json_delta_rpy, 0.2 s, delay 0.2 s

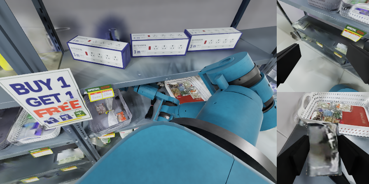R 395 -659 121, -30 -73 -62, -92 38 0, 43. L 487 300 117, 78 0 -62, 0 -100 0, 72. Base. Head -49 46. Camera 40 -44 772, 46 -52 -72, -75 -66 0

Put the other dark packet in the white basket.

{"right": {"position": {"x": -10.2, "y": -5.4, "z": -0.2}, "rotation": {"roll": -0.1, "pitch": 0.0, "yaw": -0.7}, "grip": 0.31}}
